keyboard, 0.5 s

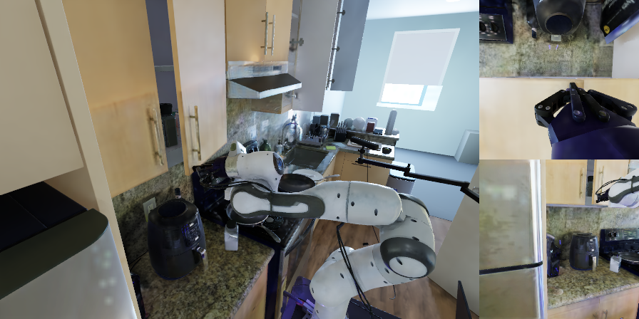R -168 381 793, -84 28 47, -49 0 -87, 0. Camera 986, 0 40 92, 100 0 0

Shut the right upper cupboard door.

> a29 f1 w12 e1 x1
